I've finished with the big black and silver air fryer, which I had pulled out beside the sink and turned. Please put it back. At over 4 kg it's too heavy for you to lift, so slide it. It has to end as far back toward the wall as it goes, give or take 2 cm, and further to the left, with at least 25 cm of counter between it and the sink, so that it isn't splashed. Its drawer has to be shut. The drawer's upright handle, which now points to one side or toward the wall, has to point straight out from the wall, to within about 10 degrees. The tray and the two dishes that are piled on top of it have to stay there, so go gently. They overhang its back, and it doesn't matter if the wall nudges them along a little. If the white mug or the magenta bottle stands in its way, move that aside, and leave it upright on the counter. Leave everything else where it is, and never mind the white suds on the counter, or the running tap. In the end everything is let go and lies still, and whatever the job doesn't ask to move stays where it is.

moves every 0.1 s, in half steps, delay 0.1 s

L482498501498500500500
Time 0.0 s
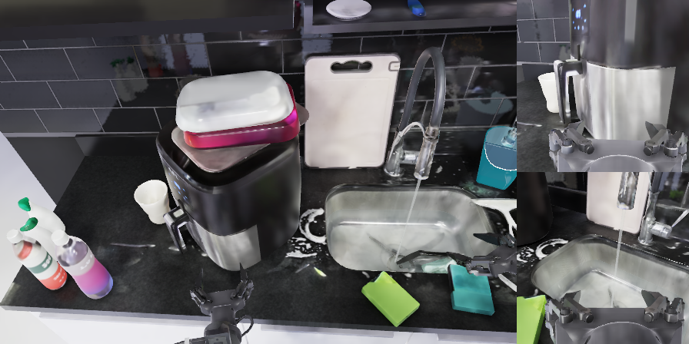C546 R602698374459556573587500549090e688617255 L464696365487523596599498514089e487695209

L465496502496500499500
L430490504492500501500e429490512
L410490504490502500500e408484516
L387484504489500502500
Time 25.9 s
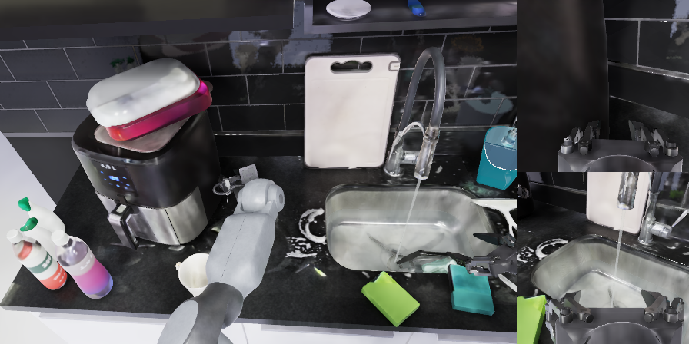C546 R602698374459556573587500549090e688617255 L462701442459546579590503544044e463655299

L555466406501510492500
L540466400499510494500
L535468397499508494500
L525468397501508494505
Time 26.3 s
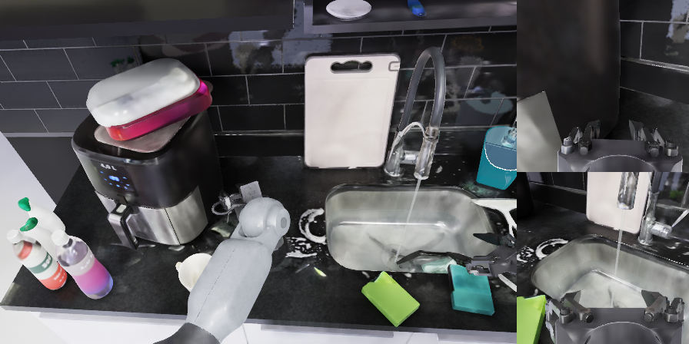C546 R602698374459556573587500549090e688617255 L466694419462548579590502543044e448662282

L513472395501506494505
L490474399501504496505
L481476405499504496500
L459480411499500496500
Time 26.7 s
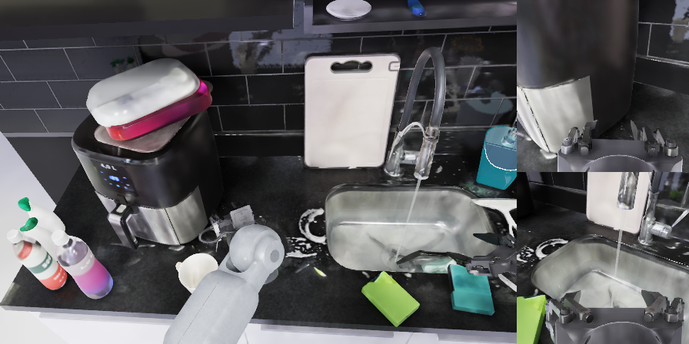C546 R602698374459556573587500549090e688617255 L462689401463549579591500542049e438663268

L452482416500498498500
L440492426e445462421
L436498438500498498500e449456422
L425510456500496498500
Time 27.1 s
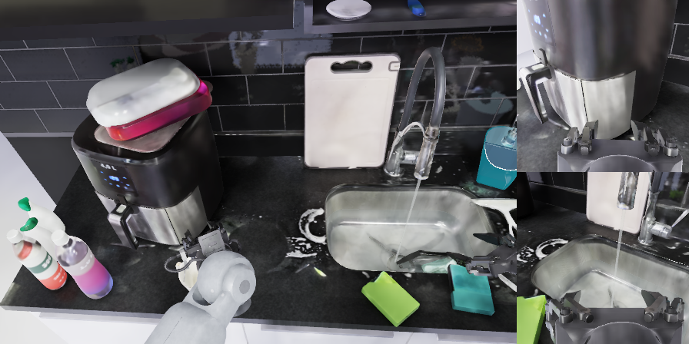C546 R602698374459556573587500549090e688617255 L447686385461549578589500545050e426657252

L426520470
L417530487500498498505
L414536501500494498505
L419544510
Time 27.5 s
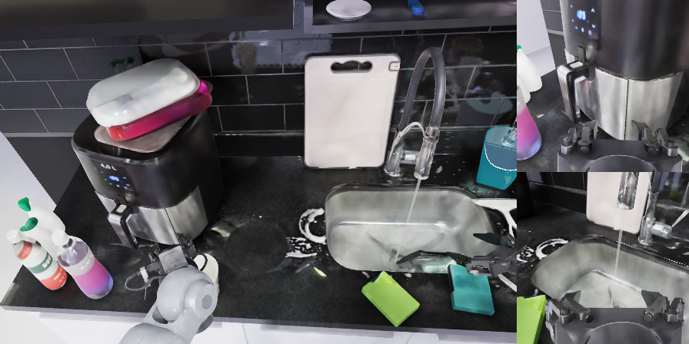C546 R602698374459556573587500549090e688617255 L429689380459548577588499547053e420650241

L416542513498496500500
L414542513
L422538514498496498500
L439532509e507514505
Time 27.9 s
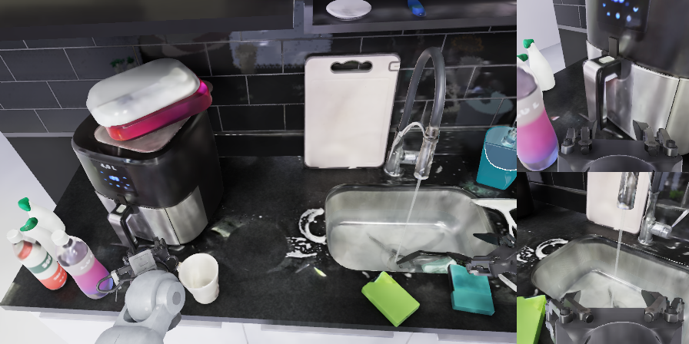C546 R602698374459556573587500549090e688617255 L411696383456548576587500550054e420649240

L462524509e509516506
L491518504
L504512501
L514508502
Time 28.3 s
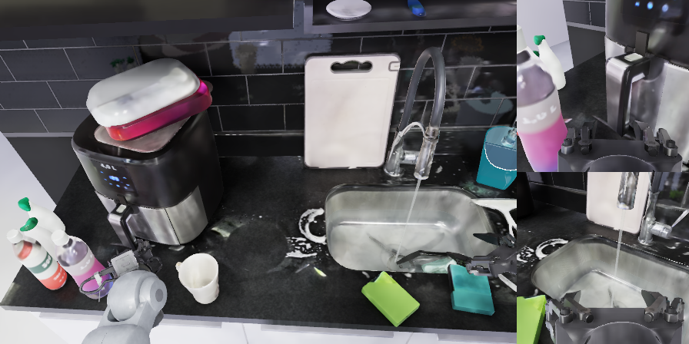C546 R602698374459556573587500549090e688617255 L402699384455549575586500552054e421651241

L516508503
L516508503
L514508502
L510504502
L508502501
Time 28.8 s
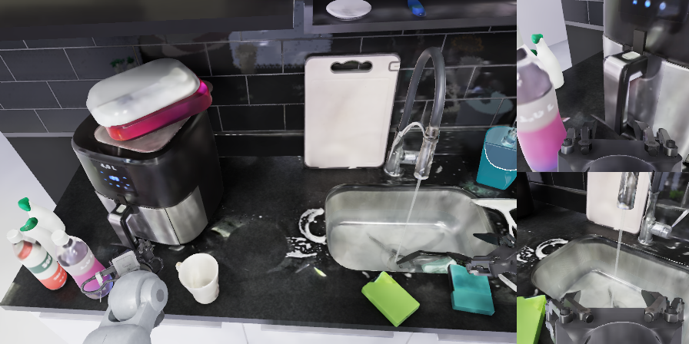C546 R602698374459556573587500549090e688617255 L403699384456549575586499551054e421651241

L506502501
L504502501
hold
hold
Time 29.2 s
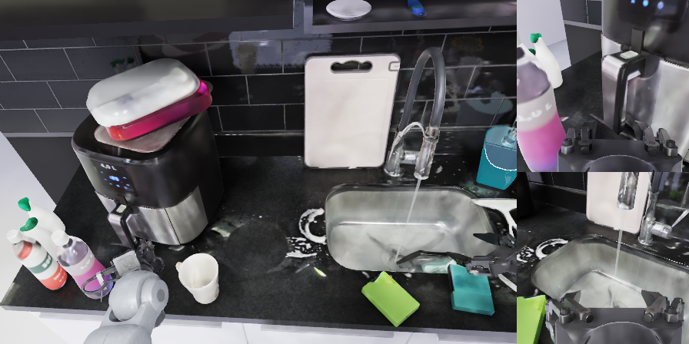C546 R602698374459556573587500549090e688617255 L403700384456549575586499551054e421651242

L494512513
L485520528
L471526537
L464524544
L466530545500496502495
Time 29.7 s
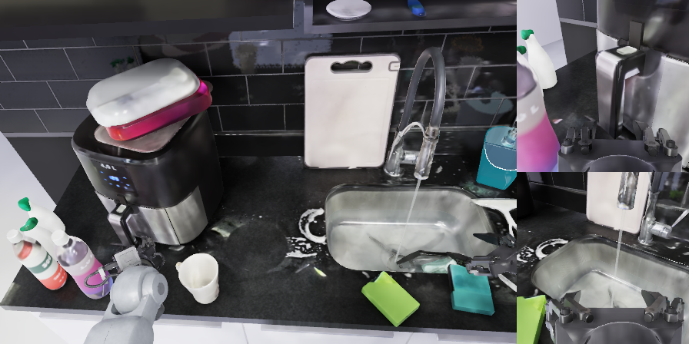C546 R602698374459556573587500549090e688617255 L401705392457549576587499550054e423654248

L470528543500496502495
L496514534500500498491
L520502526503502496493
L540498527505506497495
